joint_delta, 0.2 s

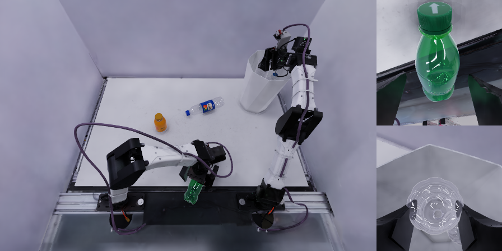R joints -14 135 145 -45 -32 -19, 601 -372 262, 80 35 -48, 39 -92 -3, 58. L joints -72 111 78 -57 4 -47, 74 -22 54, -5 -3 -100, -42 -91 5, 93. Camera -111 10 854, 51 0 -86, 0 -100 0

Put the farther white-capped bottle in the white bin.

R507541501497486489460 L499525493521500500501
